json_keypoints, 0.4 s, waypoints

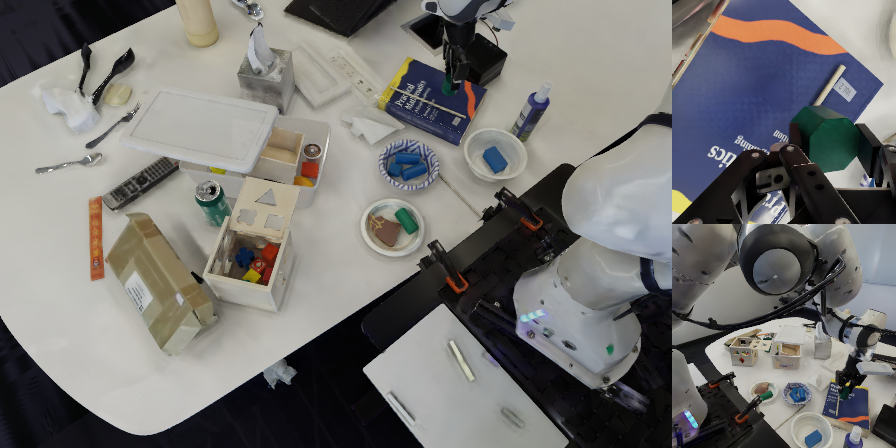R 521 -291 132, -23 5 -97, -83 52 22, 43. Camera 60 470 978, 35 -30 -89, -63 -78 1
{"arm": {"points": [548.1, -297.2, 248.7, 546.7, -307.1, 125.0, 494.6, -274.7, 139.0]}}

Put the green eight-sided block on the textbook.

{"arm": {"points": [576.1, -336.5, 214.7, 552.7, -334.0, 96.4, 534.2, -320.8, 102.7]}}
